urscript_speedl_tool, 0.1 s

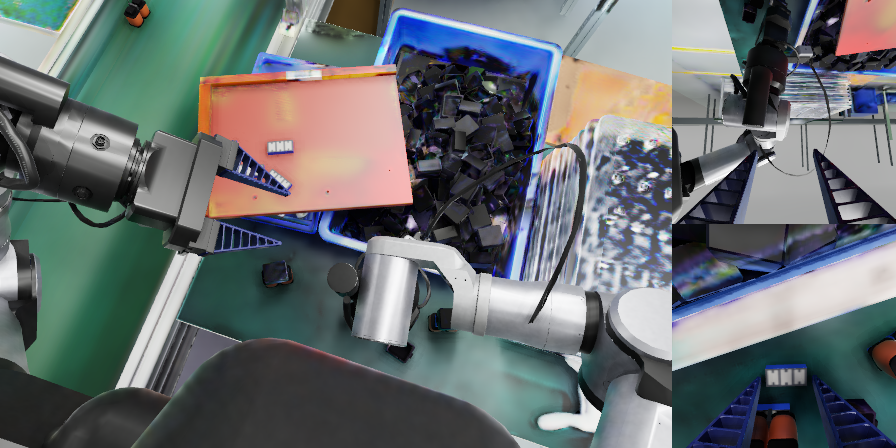R 82 816 126, 11 98 16, 83 0 -56, 55. L -66 471 167, 81 57 -12, 14 0 99, 57. Camera 835, 0 95 32, 100 0 0

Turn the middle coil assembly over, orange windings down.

speedl(in_tool([0.009, 0.006, -0.061, 0.00, 0.00, 0.00]), a=5) # right
rq_move(117) # right
speedl(in_tool([0.000, 0.000, 0.000, 0.00, 0.00, 0.00]), a=5) # left
rq_move(114) # left
